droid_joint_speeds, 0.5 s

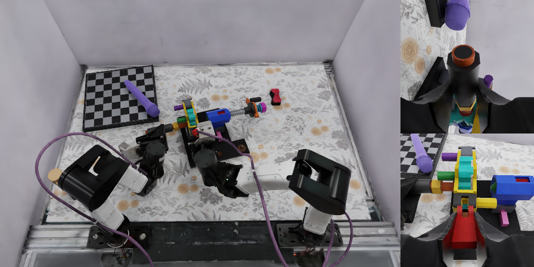R joints 67 99 48 38 52 10, 289 46 158, 96 25 -14, 25 -97 1, 22. L joints -33 95 17 58 -42 -104, 355 183 96, 95 19 -25, 24 6 97, 30. Camera -181 24 963, 51 2 -86, 0 -100 -2

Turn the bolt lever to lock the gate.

[-0.10, 0.00, 0.32, -0.66, -0.17, 0.23, 0.88, 0.00, 0.00, 0.00, 0.00, 0.00, 0.00, 0.82]
